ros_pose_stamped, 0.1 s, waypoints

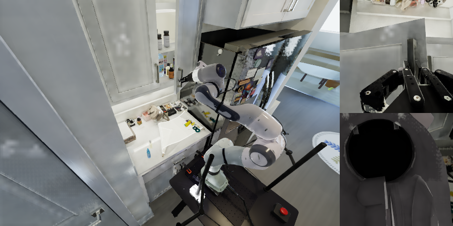R 439 -42 637, 85 -7 -52, 7 100 -2, 16. Camera -170 600 1099, 56 -49 -66, -66 -75 0
pose: {position: {x: 0.4394, y: -0.0418, z: 0.6374}, orientation: {x: 0.028, y: 0.870, z: -0.026, w: 0.491}}
gripper: {position: 0.0157}

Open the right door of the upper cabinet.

pose: {position: {x: 0.3761, y: -0.0778, z: 0.6362}, orientation: {x: 0.011, y: 0.867, z: -0.005, w: 0.499}}
gripper: {position: 0.0003}
